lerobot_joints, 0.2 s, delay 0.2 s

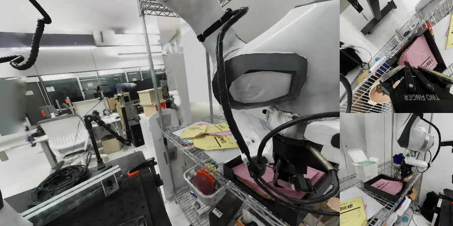R joints -7 37 -6 -114 37 153 -6, 609 -125 70, 16 18 -97, 61 75 24, 2. Camera 308 -266 342, 32 92 -23, 92 -36 -16
{"j1.pos": -7.1, "j2.pos": 36.9, "j3.pos": -6.1, "j4.pos": -114.2, "j5.pos": 36.7, "j6.pos": 153.2, "j7.pos": -5.8, "grip.pos": 3}

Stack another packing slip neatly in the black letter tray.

{"j1.pos": -8.5, "j2.pos": 39.5, "j3.pos": -4.6, "j4.pos": -112.0, "j5.pos": 38.3, "j6.pos": 155.1, "j7.pos": -7.7, "grip.pos": 0}
